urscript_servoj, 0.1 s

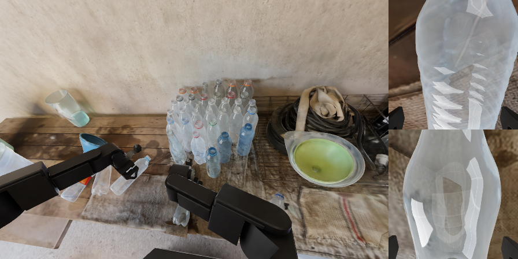R joints -50 14 79 -86 -69 -73 76, 402 -43 44, -8 5 -100, -9 -99 -4, 85. L joints 57 -38 -83 74 71 7 -74, 473 244 45, -5 3 -100, -51 -86 0, 81. Camera 220 -184 704, 61 17 -78, 12 -99 -13
servoj([-0.8649, 0.2373, 1.3777, -1.4991, -1.2088, -1.2719, 1.3328]) # right
rq_move(37) # right
servoj([1.0012, -0.6656, -1.4412, 1.2933, 1.2450, 0.1283, -1.2959]) # left
rq_move(48) # left

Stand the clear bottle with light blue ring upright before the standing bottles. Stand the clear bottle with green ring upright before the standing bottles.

servoj([-0.8917, 0.2090, 1.4249, -1.3871, -1.3157, -1.2364, 1.3210]) # right
servoj([1.0040, -0.5909, -1.4719, 1.1774, 1.2513, 0.1000, -1.3395]) # left
rq_move(43) # left
